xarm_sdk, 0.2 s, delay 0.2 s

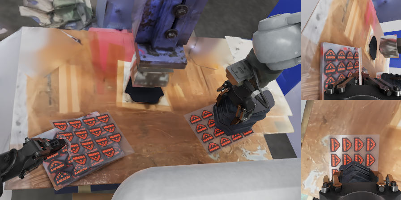R 367 -243 61, 5 -13 -99, 94 35 0, 61. L 298 176 70, 52 -72 -46, 18 -43 88, 9. Camera -6 192 714, 52 -29 -81, -16 -96 24
right.set_servo_cartesian([366.9, -243.3, 61.2, -179.8, 8.1, 110.8])
right.set_gripper_position(580)
left.set_servo_cartesian([297.9, 176.4, 70.2, 117.4, -5.0, 32.8])
left.set_gripper_position(81)

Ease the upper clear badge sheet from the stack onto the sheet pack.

right.set_servo_cartesian([367.1, -243.5, 61.2, -179.8, 8.1, 110.8])
right.set_gripper_position(569)
left.set_servo_cartesian([288.2, 201.2, 45.9, 117.9, -4.8, 33.2])
left.set_gripper_position(0)
